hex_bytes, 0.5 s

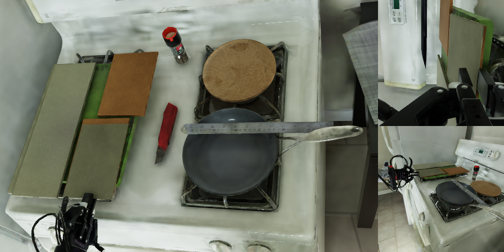R -478 833 333, 16 8 98, 1 100 -8, 15. Camera 901, -24 84 49, 96 28 0

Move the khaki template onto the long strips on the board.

7FA7FB8547FB80A803D5D
